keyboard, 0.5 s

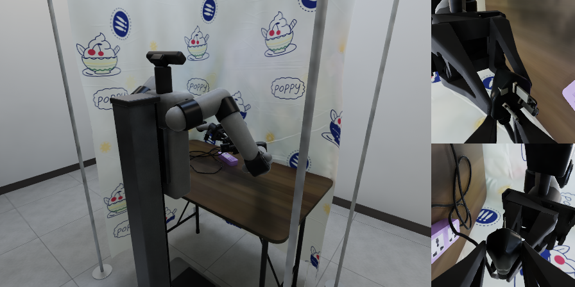R 59 471 1319, -61 14 78, -10 -99 10, 33. L 73 470 1346, 76 40 -51, -31 92 25, 16. Camera 628, 0 34 94, 100 0 0

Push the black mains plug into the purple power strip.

R> x33 L> f1 z15
